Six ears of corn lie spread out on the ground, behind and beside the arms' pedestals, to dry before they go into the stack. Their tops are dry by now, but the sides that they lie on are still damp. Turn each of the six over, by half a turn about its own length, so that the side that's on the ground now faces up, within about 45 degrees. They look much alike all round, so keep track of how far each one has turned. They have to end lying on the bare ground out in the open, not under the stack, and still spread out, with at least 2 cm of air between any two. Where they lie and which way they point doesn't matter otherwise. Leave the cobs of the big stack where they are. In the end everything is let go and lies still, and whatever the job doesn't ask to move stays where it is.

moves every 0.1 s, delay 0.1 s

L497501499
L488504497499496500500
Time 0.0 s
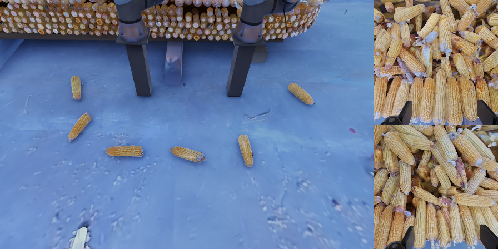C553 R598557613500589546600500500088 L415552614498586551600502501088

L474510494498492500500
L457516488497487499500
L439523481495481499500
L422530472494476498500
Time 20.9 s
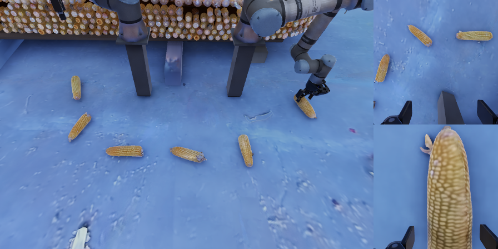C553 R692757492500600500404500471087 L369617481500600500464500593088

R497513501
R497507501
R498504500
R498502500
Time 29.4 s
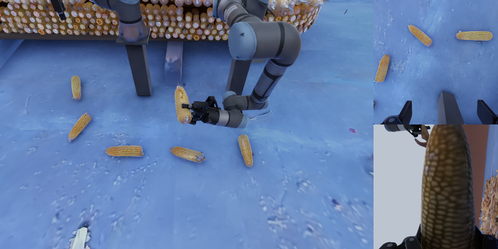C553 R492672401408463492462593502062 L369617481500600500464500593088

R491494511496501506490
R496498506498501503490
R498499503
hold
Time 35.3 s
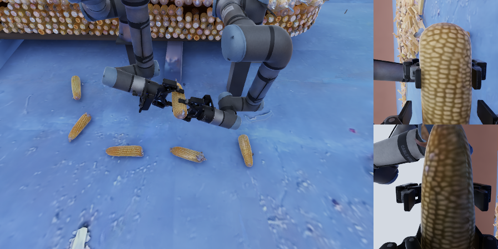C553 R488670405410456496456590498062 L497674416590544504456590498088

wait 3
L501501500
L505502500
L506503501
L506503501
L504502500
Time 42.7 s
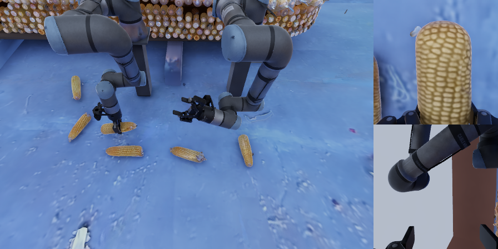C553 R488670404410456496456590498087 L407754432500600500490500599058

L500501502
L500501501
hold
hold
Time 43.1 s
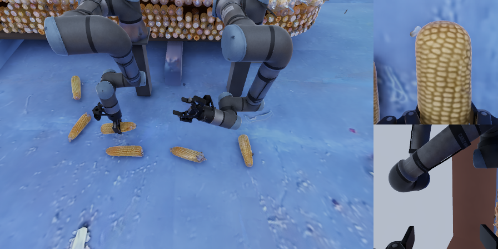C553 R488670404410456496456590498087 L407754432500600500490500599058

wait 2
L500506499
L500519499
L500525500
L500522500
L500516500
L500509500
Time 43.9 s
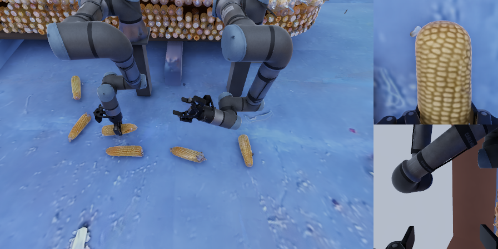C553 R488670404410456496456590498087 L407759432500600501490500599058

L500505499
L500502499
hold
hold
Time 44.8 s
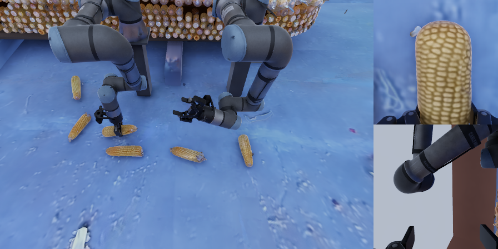C553 R488670404410456496456590498087 L407761432500600500490500599058

L500500500500500500530
L500481500500500500529
L501462501500500500512
L501443500
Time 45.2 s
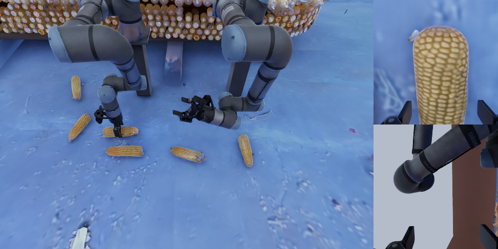C553 R488670404410456496456590498087 L407760432500600500490500599088

L501431500
L501444500
L501460500
L500477500
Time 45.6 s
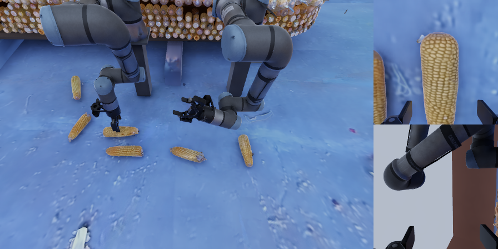C553 R488670404410456496456590498087 L407746432500600500490500599088

L500488500
L500494500
L500497500
hold
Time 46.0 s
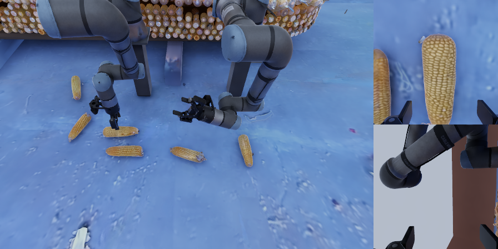C553 R488670404410456496456590498087 L407742432500600500490500599088

hold
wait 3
L504503490
L514507464500503500500
L529510432500505500500
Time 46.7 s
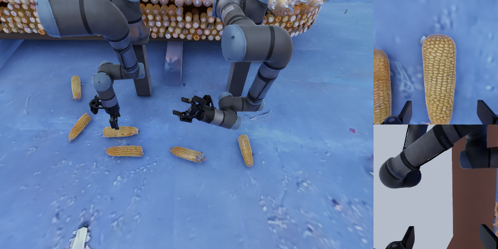C553 R488670404410456496456590498087 L407742432500600500490500599088

L543508403500507500500
L552503390500508500500
L549498402500507500500
L537496429500505500500
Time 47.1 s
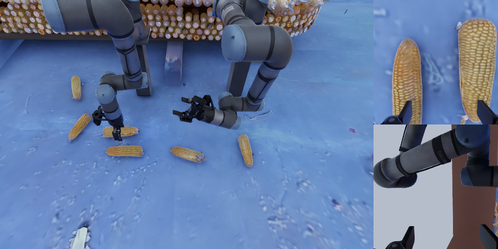C553 R488670404410456496456590498087 L416744412500600500495500600088

L524496456
L513497476
L506498488
L503499495
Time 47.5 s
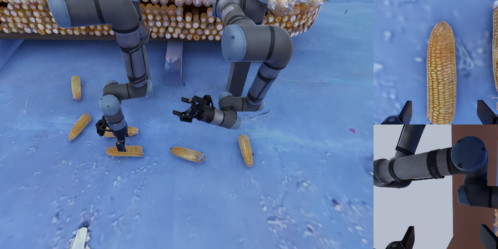C553 R488670404410456496456590498087 L423743399500600501498499600088

hold
L498500503
L497501504
L497501505
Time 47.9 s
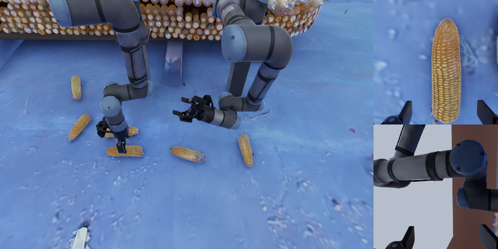C553 R488670404410456496456590498087 L424743397500600501499499600088

L497501504
L498501503
L499501502
hold
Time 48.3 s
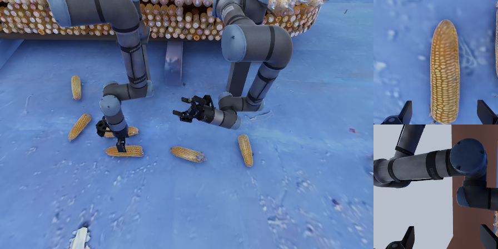C553 R488670404410456496456590498087 L423743398500600500498500600088

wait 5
L502513499
L504542500
L506570503
L506577505
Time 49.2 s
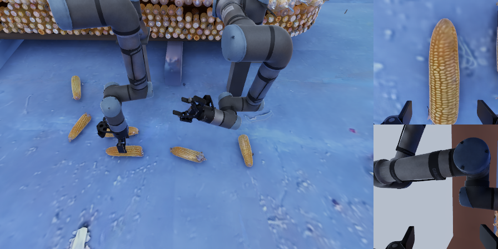C553 R488670404410456496456590498087 L424747398500600501499499600088

L504562505
L503542504
L501523503
L501511501
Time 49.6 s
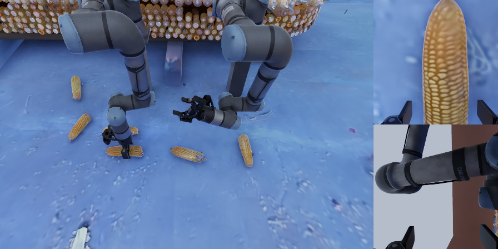C553 R488670404410456496456590498087 L425762399500600501499499600088

L501505501
L500502500
hold
hold
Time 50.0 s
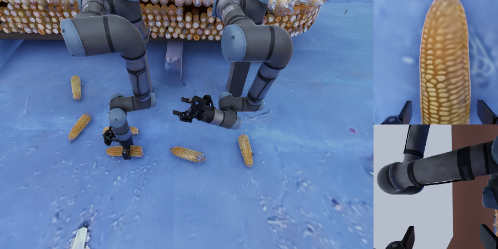C553 R488670404410456496456590498087 L425764400500600501498499600088

hold
hold
L500499500500499500460
L500499500500499500460
L500499500500499500460
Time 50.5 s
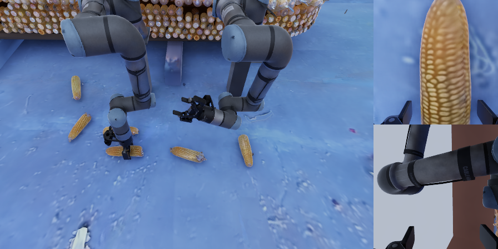C553 R488670404410456496456590498087 L425765400500600500498500600088

hold
L500499499500500500460
L500499499500500500460
L500499499500500500460
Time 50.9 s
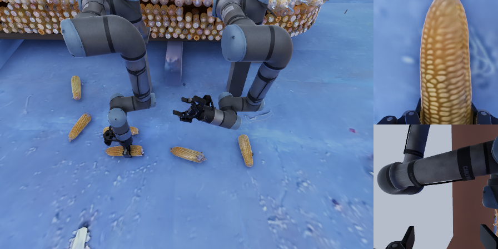C553 R488670404410456496456590498087 L425764400500600501497499600057

L500499499500500500460
L500490499500500500460
L500480500
L500481500
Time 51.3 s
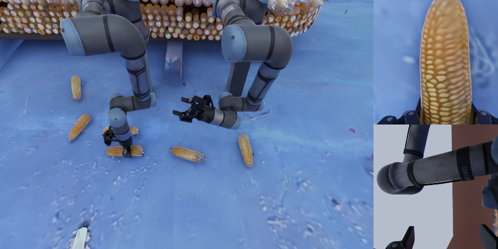C553 R488670404410456496456590498087 L425764400500600501497499600057

L500485500
L500491500
L500496500
L500498501
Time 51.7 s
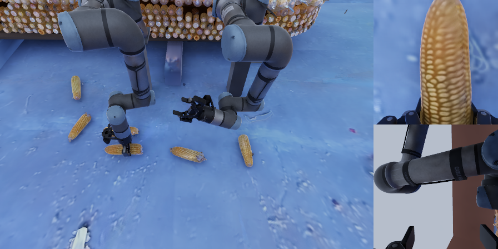C553 R488670404410456496456590498087 L425760399500600501497499600057

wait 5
L502499499
L507495499499497497490
L515489499499492494490
L526480499498486489490
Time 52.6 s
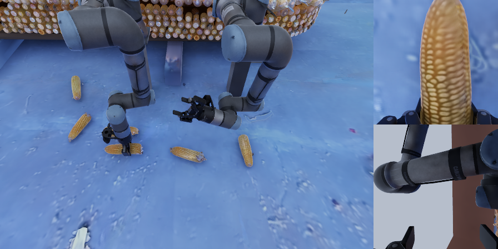C553 R488670404410456496456590498087 L425759400501600500497500600057

L536469498497480485490
L546459499496474480490
L554448499494469477490
L560437501491465473490
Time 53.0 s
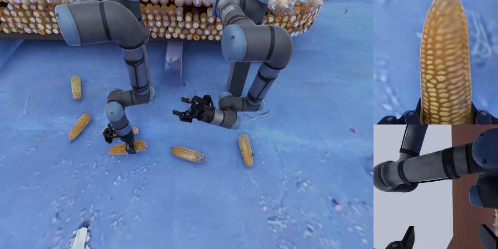C553 R488670404410456496456590498087 L433753399512599500482503598057

L565427503488462471490
L568417505484459468490
L569408508480457467490
L568400511477456466490
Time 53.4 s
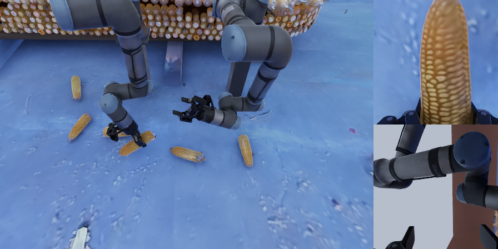C553 R488670404410456496456590498087 L449736400536593499455518588057

L566394514473457466490
L561390517471458466490
L556388520469461467490
L550389523467464468490
